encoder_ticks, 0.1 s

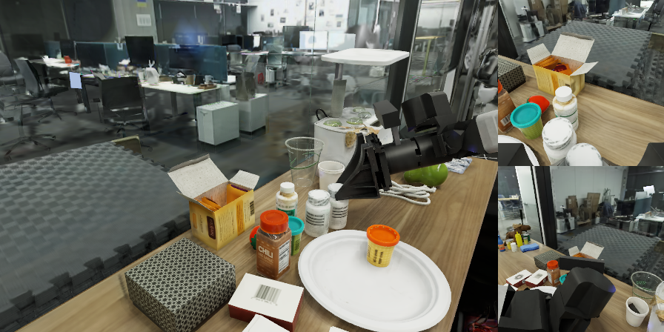R joints -29 130 99 -1 -53 -26, 562 -165 75, 83 46 -32, 48 -88 -1, 36. Camera 341 381 374, 59 -71 -39, -77 -63 -1
1723,3530,3176,2035,1445,1753,36

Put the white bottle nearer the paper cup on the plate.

1723,3505,3241,1939,1446,1754,26
